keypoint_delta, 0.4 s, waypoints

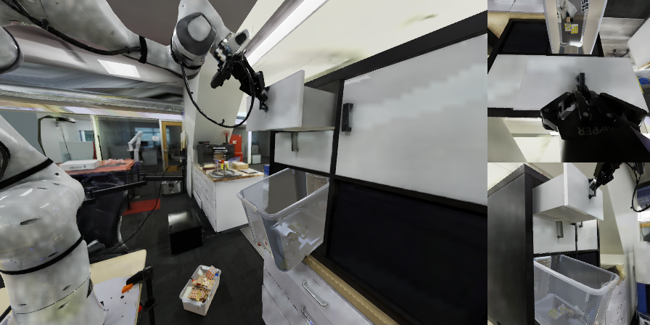R 73 -160 598, 67 64 36, -48 0 88, 14. Camera 523, 0 15 99, 100 -1 0

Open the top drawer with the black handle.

R495501501495498510508498486
